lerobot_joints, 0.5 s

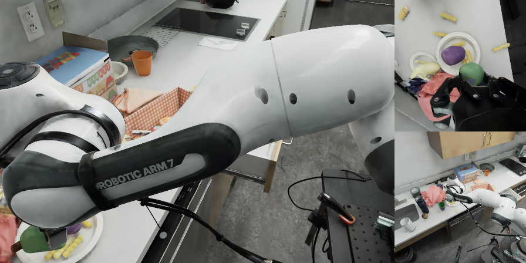R joints 27 51 -23 -62 20 120 -48, 789 193 296, 17 4 -98, -79 60 -12, 60. Camera 446 450 819, 16 -75 -65, -98 -21 0
{"j1.pos": 27.5, "j2.pos": 51.0, "j3.pos": -22.8, "j4.pos": -62.1, "j5.pos": 19.7, "j6.pos": 120.1, "j7.pos": -47.7, "grip.pos": 68}

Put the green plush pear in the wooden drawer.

{"j1.pos": 30.4, "j2.pos": 40.9, "j3.pos": -23.9, "j4.pos": -79.8, "j5.pos": 20.0, "j6.pos": 127.3, "j7.pos": -47.1, "grip.pos": 23}
